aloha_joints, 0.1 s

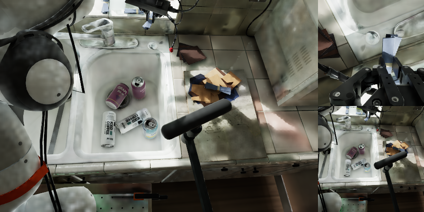R joints 14 36 -50 -76 31 106 -17, 681 -256 148, 10 -3 -99, 33 94 1, 19. Camera 29 -212 740, 42 -11 -90, -1 -99 11
[0.249, 0.629, -0.878, -1.329, 0.540, 1.853, -0.298, 0.21]

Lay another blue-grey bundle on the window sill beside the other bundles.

[0.227, 0.691, -0.805, -1.160, 0.550, 1.796, -0.317, 0.00]
